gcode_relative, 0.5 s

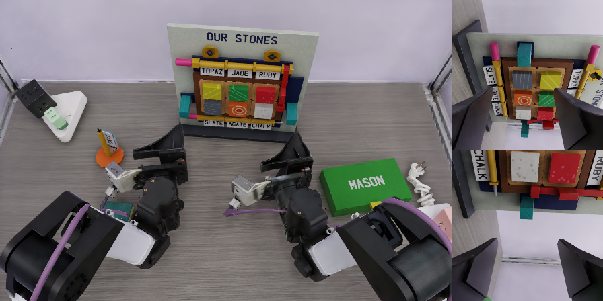R 463 -143 125, 98 19 -4, 3 3 100, 72. L 485 101 125, 99 13 -3, 3 -1 100, 72. Camera -11 2 861, 54 -1 -84, -1 -100 1

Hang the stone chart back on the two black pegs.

T1 G91 G1 X0.5 Y0.3 Z0.8 A0.1 B-0.6 C-0.1 S72.2
T2 G91 G1 X-0.1 Y-0.2 Z0.9 A-0.2 B-0.1 C0.4 S71.7
